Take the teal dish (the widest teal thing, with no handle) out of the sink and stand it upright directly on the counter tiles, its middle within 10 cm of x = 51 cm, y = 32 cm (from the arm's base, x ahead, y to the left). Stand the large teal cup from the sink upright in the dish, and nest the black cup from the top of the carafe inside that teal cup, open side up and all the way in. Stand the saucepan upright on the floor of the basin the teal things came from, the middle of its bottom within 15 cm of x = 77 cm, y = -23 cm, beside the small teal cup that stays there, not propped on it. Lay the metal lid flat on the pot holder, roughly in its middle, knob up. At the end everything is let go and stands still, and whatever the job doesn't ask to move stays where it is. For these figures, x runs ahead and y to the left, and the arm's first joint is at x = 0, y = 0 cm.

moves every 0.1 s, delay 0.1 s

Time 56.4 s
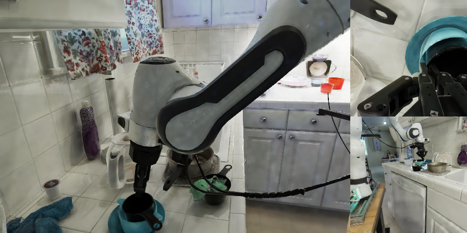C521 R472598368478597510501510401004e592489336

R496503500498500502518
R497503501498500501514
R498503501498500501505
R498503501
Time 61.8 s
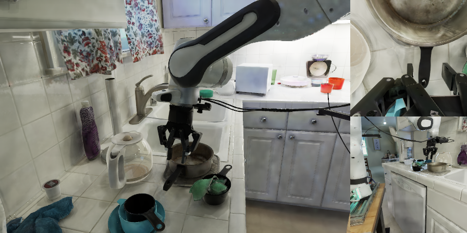C521 R496595398486597482590504456040e597488345

R502529500504500500500
R500523501504499501500
R500514501503499501500
R500509500503499501500
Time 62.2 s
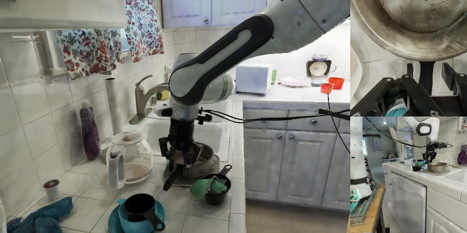C521 R497603398487598484590504456040e594489345

R500505500503499501460
R500503499503499502460
R500503499502499502463
R500503499502499501472
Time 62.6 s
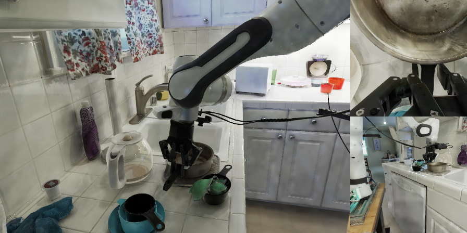C521 R496604398487598484590505456024e594490345

R501502499502499501480
R502502499502499501480
R503502499501499500480
R504501500
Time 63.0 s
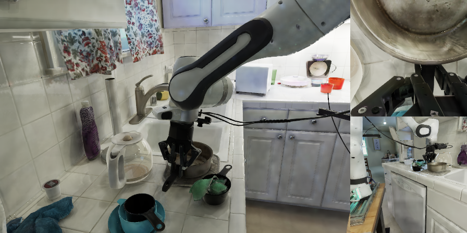C521 R496605398486598485590507456020e594490345

R504501500
R504501500
R504501500
R504501500
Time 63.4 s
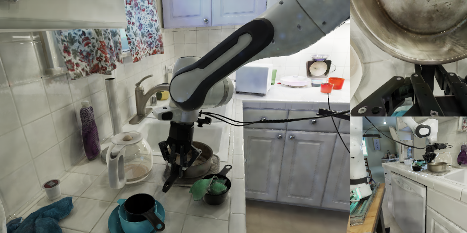C521 R496605398486598486590507457020e594489345

R503501500
R503501501
R503501501
R503501500
R502501500
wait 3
R501493500
R501485500
R501480509500502500490
R499475518
R497471538501504500490
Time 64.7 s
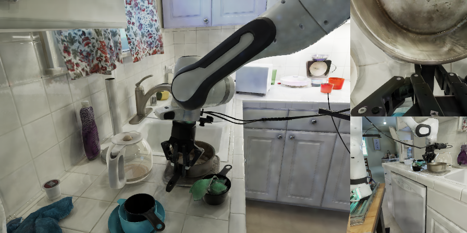C521 R499605399488598485590505457020e595489345

R496469554501505500490
R494471572502506499490
R492477584502507499490
R489486591501507499490
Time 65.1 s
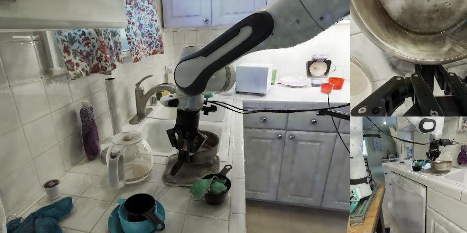C521 R503599413488598487588504452020e595490349

R487493595501506499490
R486500595501506501490
R484505594500506502490
R482511591500506504490
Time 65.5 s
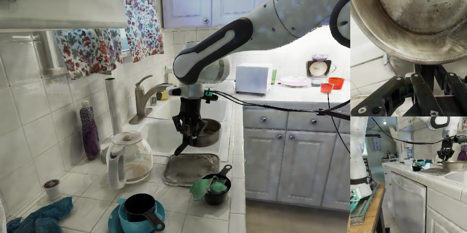C521 R507598439490599489583502444020e588497359

R481514590499506505490
R479523585499505505490
R478531580500504505490
R473544564500502504490
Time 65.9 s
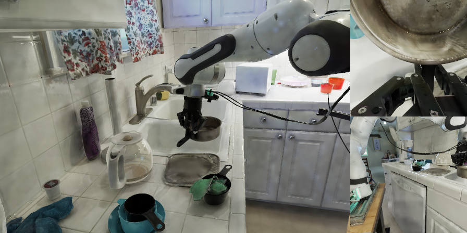C521 R510605464489599489578502437020e581511373

R468554549501501503490
R464560531
R462562519501499503490
R463552512502499503490
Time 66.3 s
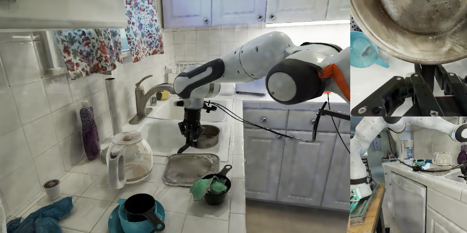C521 R510624477490599488576500435020e577528385

R466543510503499504490
R469526510503500505490
R472514509503500505490
R474501509503501506490
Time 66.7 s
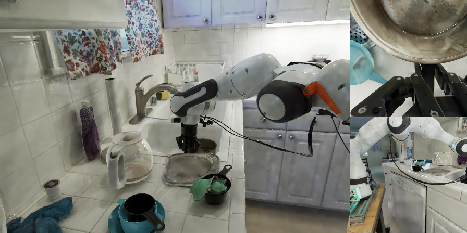C521 R507640478492599488577498436020e574539388

R475494508503501506490
R476491508502501506490
R476490507502501506490
R476491506502501506490
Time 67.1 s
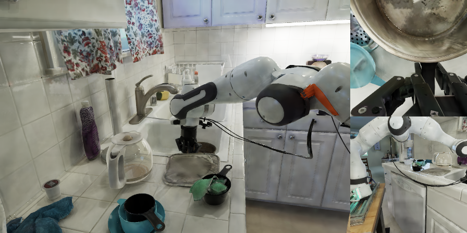C521 R507642478492599489577499436020e573541389

R477493504502501505490
R480494504502501504490
R486497503501500503490
R492499502
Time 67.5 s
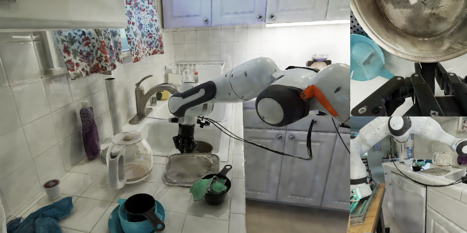C521 R502640479488599490577503436020e573541389

R497501501
hold
hold
hold
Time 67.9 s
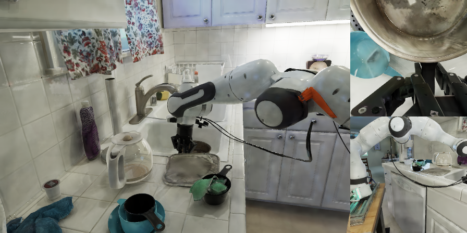C521 R501640480487599490577504436020e573543389

R501499500
R501499500
R502499500
R502499500
R502499500
R502499500
R502499500
R503509499501501498490
R504519498502501497490
R504527497502500497490
R503531497502500497490
R503529498
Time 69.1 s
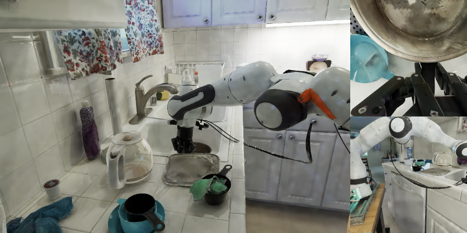C521 R501644480488599491576504436020e572544389

R502524499
R502515500
R501508500
R500503500
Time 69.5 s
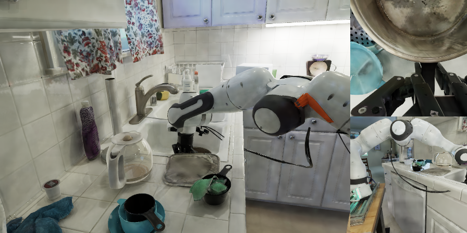C521 R501650479489599491576503435020e572547390

R501503500
R501503500
R501503500
R501503500501499499520
R501503500500499499520
R501503500500500499520
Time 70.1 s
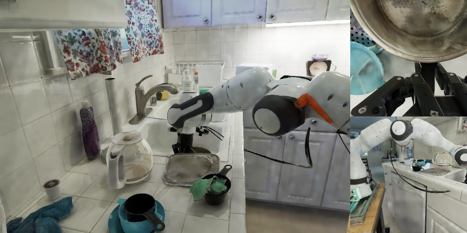C521 R501651479489599492576503436024e571547389

R501502500500500499512
R501502500
hold
hold
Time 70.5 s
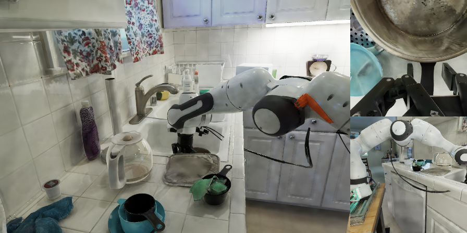C521 R502651479489599492577503436040e571547389

hold
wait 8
R500490499
R499479499499502500500
R491460495497507501500
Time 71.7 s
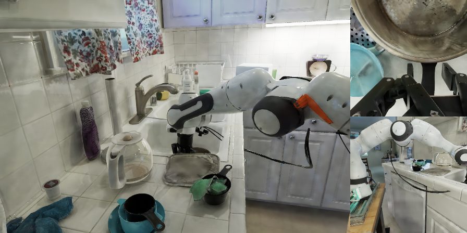C521 R501651480489599492576503435040e571548389

R485444490494511502500
R474429484492517504500
R464421479490522507500
R453421474489526509500
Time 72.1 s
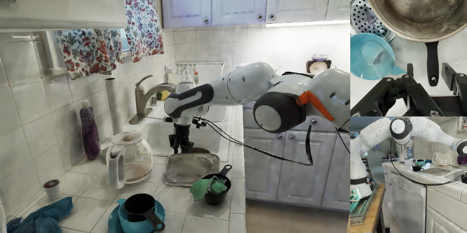C521 R496637479487599491567502426040e572545389

R448425472488528510500
R442433469488530511505
R439439468488531511505
R435449463489531511505
